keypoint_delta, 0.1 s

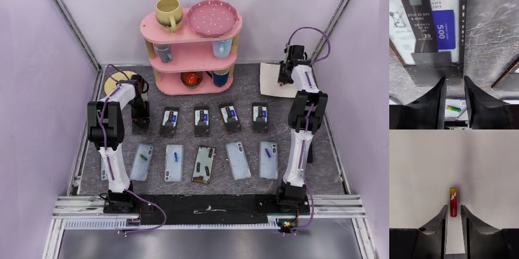R 395 955 752, 9 83 55, 99 0 -16, 17. L -278 967 525, 0 100 -1, 100 0 10, 24. Camera 989, -4 89 46, 100 4 0

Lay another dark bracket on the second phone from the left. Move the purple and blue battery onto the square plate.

R500498502494499502508499499 L500500499504500502495500501
